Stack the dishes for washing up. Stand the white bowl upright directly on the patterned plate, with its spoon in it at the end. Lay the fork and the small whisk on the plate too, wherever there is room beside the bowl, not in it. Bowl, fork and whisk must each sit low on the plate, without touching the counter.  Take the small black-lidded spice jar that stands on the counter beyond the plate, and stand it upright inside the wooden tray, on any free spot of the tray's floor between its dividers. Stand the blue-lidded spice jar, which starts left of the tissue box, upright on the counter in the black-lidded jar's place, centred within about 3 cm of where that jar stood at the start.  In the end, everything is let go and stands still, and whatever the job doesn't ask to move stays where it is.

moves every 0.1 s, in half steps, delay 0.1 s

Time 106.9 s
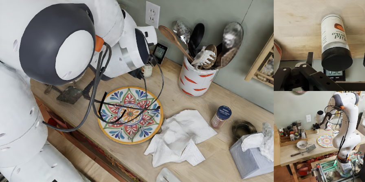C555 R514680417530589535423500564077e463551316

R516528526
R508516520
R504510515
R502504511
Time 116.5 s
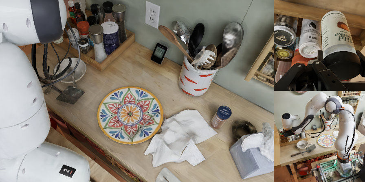C555 R413662453517589542409498541050e446555328

R476514575502504494490
R481512567502506494490
R485510558502506494490
R491506549502506494490
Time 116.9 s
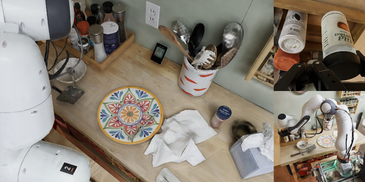C555 R408664462516589542408498540050e446560337

R495504540502506494490
R498502535502506494490
R500500529503504492490
R501500527503504492490
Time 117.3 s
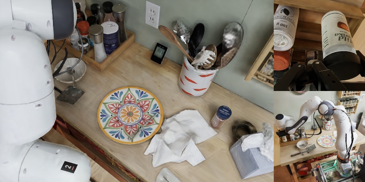C555 R406665468516589542409497541050e446564342

R500500524501504491490
R501498523501504491490
R503498517501504491490
R505496513501504491490
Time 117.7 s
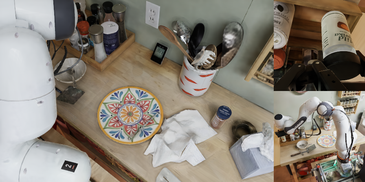C555 R405666470516589542409497541050e445566344

R509496508501504491490
R508494506503504492490
R509494504503504492490
R509494504503504492490
